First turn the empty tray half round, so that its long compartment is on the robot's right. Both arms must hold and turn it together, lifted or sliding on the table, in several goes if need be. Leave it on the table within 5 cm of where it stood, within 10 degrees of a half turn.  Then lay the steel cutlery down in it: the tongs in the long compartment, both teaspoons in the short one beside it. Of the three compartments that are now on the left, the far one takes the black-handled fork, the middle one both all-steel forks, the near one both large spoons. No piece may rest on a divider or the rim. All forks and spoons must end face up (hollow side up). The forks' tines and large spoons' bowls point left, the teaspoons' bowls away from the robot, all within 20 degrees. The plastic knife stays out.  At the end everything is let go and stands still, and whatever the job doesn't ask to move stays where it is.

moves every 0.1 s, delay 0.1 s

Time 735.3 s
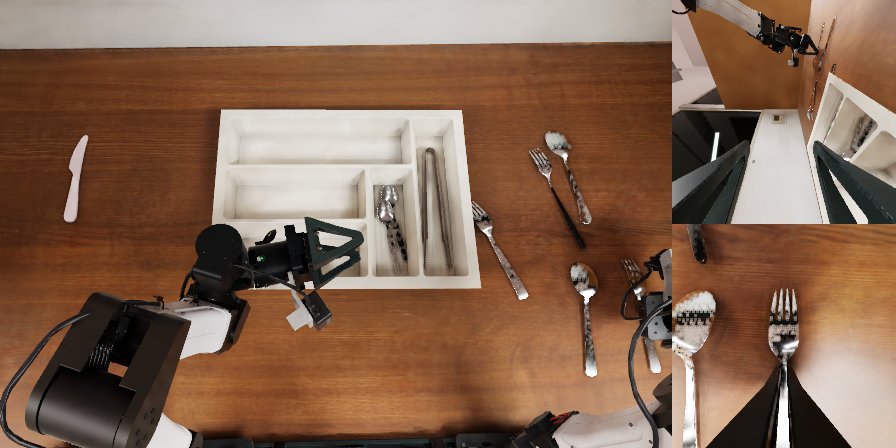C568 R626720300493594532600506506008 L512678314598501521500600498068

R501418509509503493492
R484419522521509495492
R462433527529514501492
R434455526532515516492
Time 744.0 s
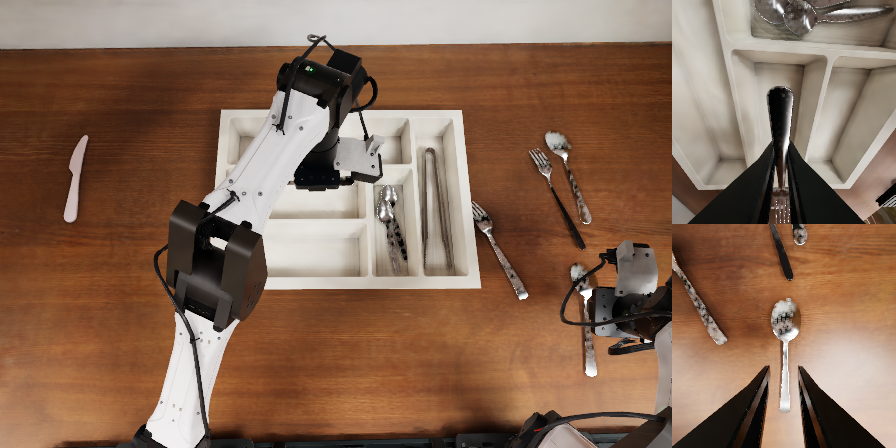C568 R606708300502594534600499494029 L494700348495600498506499400013

R495536498498502502500 L496533493
R495534498498502502500 L495533490
R498523500 L496525493
R499516501 L496520495
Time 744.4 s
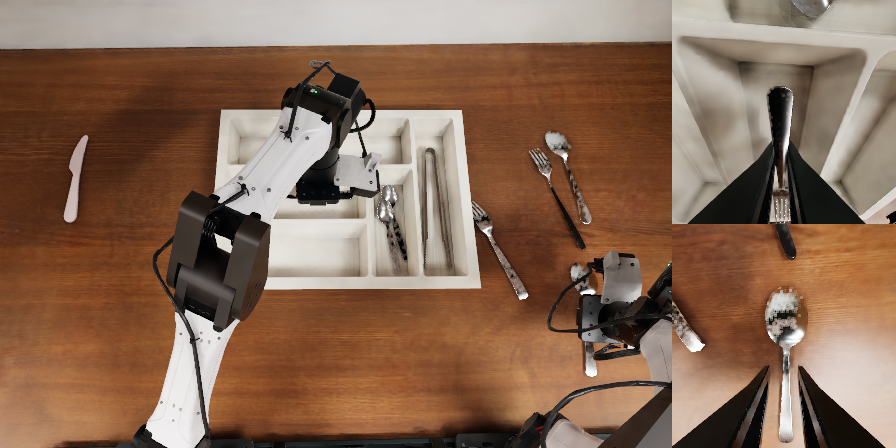C568 R605720299502594533600501493029 L494715347494600497506497400013

R499508502 L497512497
R498504501 L498509498
R497504499 L497504497
R498504499 L497502496
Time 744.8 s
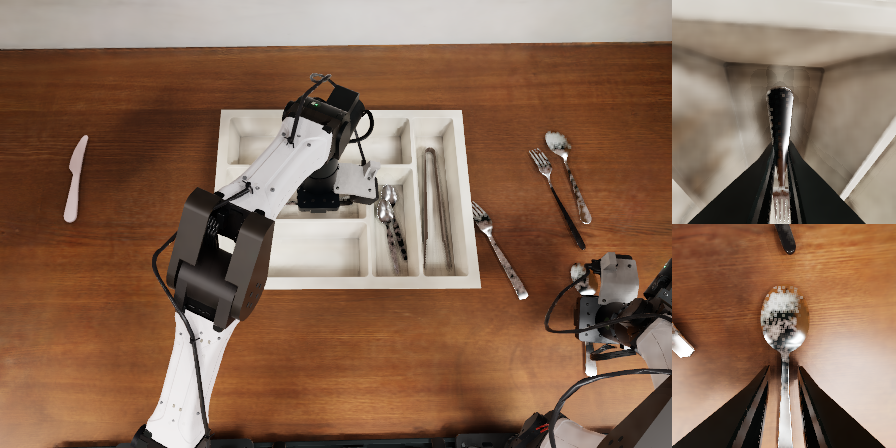C568 R606720300502594534600500493029 L494719347495600499506499400013

R498504499 L496502495
R498504499 L497501496
R498504498 L496501496
R498504499 L496501496
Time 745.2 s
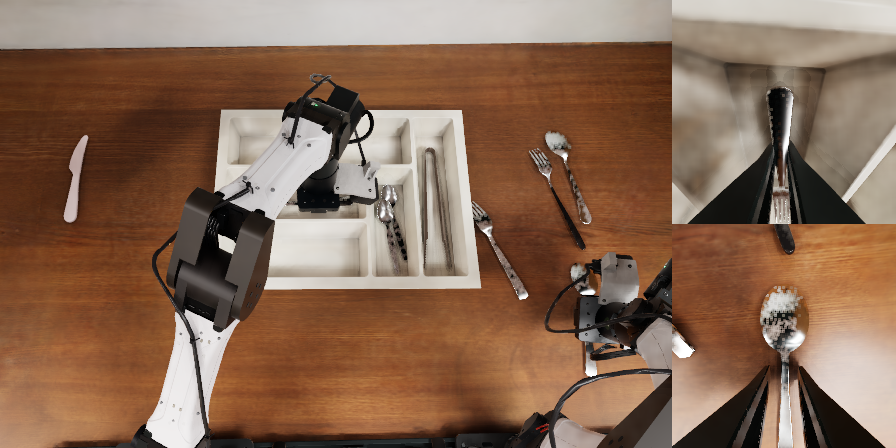C568 R606720300502594534600500492029 L494720347494600498506498400013

R498504498 L497499497
R498504498 L498498498
R498504499 L498498498
R498504498 L498498499
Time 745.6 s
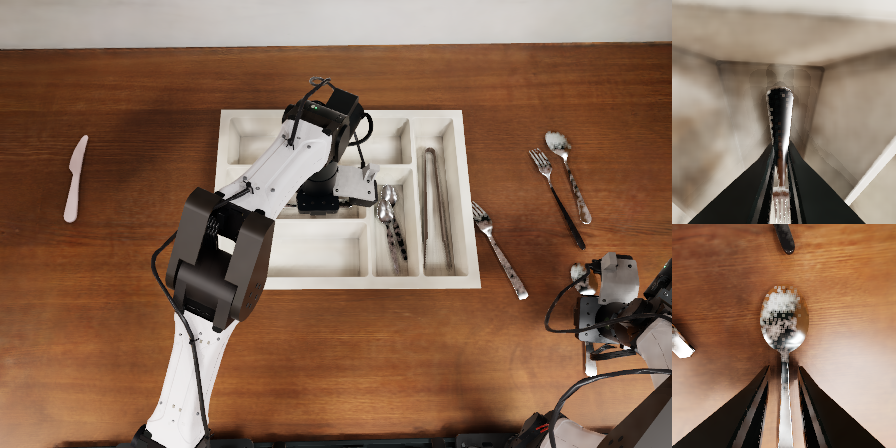C568 R606720300502594534600500492029 L494720346494600498506498400013

R498504498 L498498499
R498504499 L499498500
R498504499 L499498500
R498504498 L499498501
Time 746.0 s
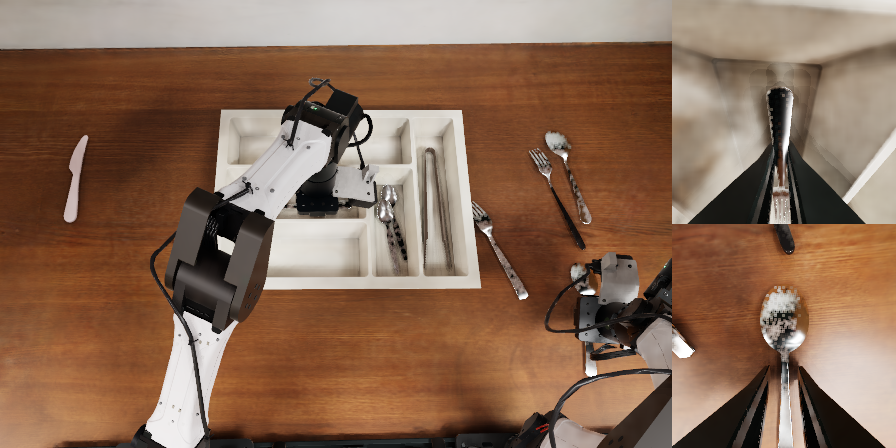C568 R606720300502594534600501492029 L494720346494600498506498400013

R498504498 L499498501
R498504499 L500498501
R498504499
R498504499 L500498501
R498504499 L500498501
R498504498 L501498501
R498504498
R498504499 L500498501
R498504499 L500498501
R498504498
R498504498
R498504498499500500478 L500499501500500500514
R498504499499500500478 L500499501500500500509
R499504498498500500491 L501498502500500500506
R499504497 L501499501
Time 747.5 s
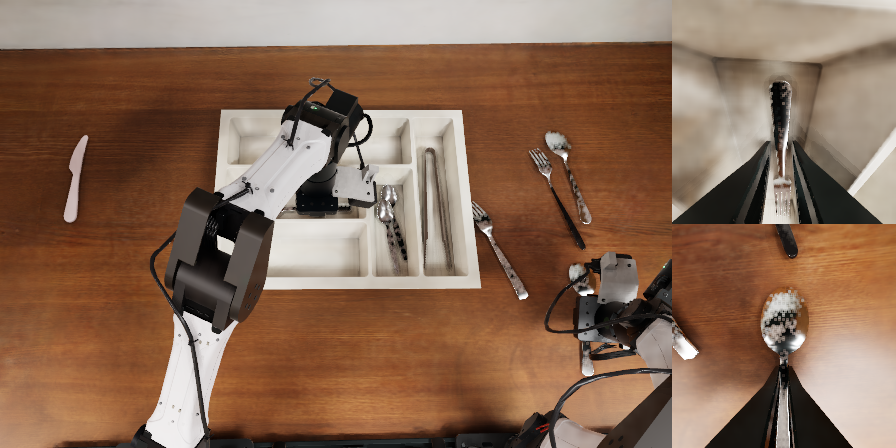C568 R605720301501593536600502493009 L493720346493600498506498400022

R500504497 L501499502
R500504497 L502499503
R500504497 L502499503
R499504497498501499491 L502499503
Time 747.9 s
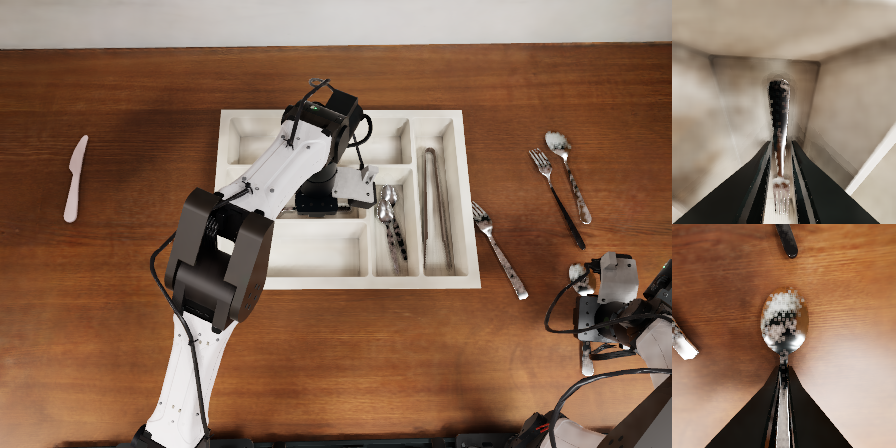C568 R605720301501593536600502493009 L494719346494600498506498400021

R499504497498501499491
R500504497498501499492 L500502499
R499504496498500499492 L500502499
R499504496498500499492 L500502500
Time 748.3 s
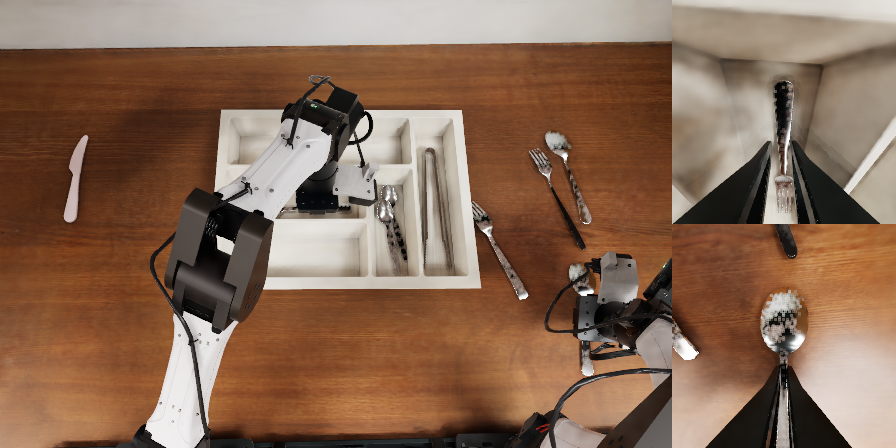C568 R605720301501593536600502492008 L494719347494600498506499400021

R500484497499500499492 L500484501
R501464498500500498492 L500466502
R498438504505502498492 L503445504504500497500
R501418517514503496492 L505433505507500494500
R482419533529508503492 L506438498512502486505
